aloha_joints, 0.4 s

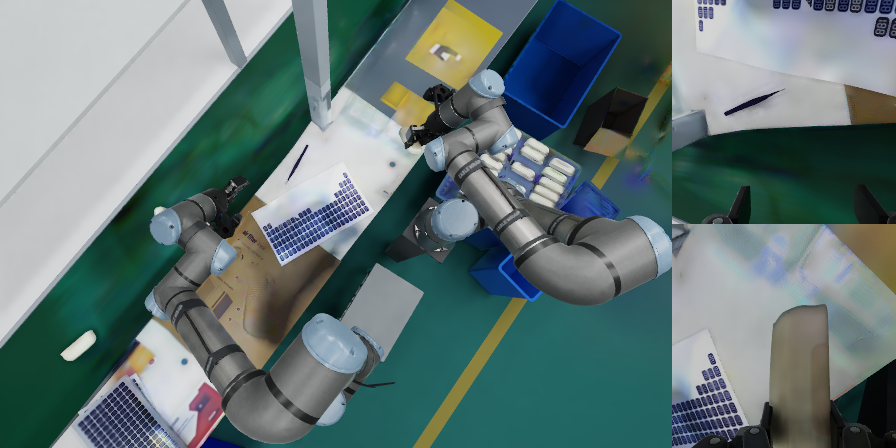R joints -118 -62 -143 -64 116 17, 226 -442 137, 24 38 -89, -65 -62 -44, 38. L joints -92 -104 -106 -54 54 188, 553 -7 169, 6 -58 -81, 24 80 -56, 72. Camera 159 39 1256, 9 -12 -99, -80 -60 0
[-1.605, -1.823, -1.850, -0.940, 0.947, 3.287, 0.83, -2.063, -1.079, -2.494, -1.109, 2.033, 0.289, 0.44]

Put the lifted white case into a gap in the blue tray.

[-1.529, -2.054, -1.451, -1.191, 1.261, 3.629, 0.82, -2.571, -1.321, -2.418, -1.126, 1.888, 0.331, 0.00]
